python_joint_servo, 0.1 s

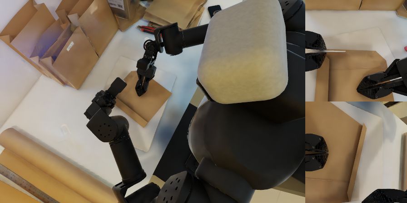R joints -29 -36 54 -83 -4 4 59, 362 -30 16, -12 71 -69, 98 18 1, 0. L joints -14 22 -31 -105 -49 25 -72, 462 63 79, 28 -41 -87, -93 9 -35, 2. Camera 137 197 949, 15 -24 -96, -84 -54 0
right.servo_j([-0.500, -0.621, 0.950, -1.442, -0.064, 0.067, 1.030])
right.gripper.move(0.000)
left.servo_j([-0.250, 0.380, -0.536, -1.826, -0.849, 0.433, -1.252])
left.gripper.move(0.002)

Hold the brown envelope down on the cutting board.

right.servo_j([-0.495, -0.624, 0.957, -1.438, -0.055, 0.081, 1.026])
left.servo_j([-0.243, 0.386, -0.531, -1.821, -0.845, 0.427, -1.243])
left.gripper.move(0.000)
